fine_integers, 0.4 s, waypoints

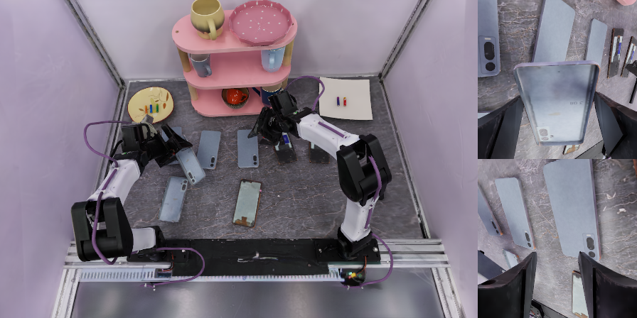R 376 -26 106, 40 46 -79, -21 -80 -57, 47. L 320 239 117, 63 -44 -64, 19 -71 68, 80. Camera -166 -2 989, 46 4 -89, 0 -100 -4
37576,-2637,10614,-25049,4302,-4480,4672,32029,23946,11714,23191,5512,7507,7972

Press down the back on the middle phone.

37934,-2663,12794,-22194,4969,-4404,5075,33931,18304,16739,20133,4585,7412,6722
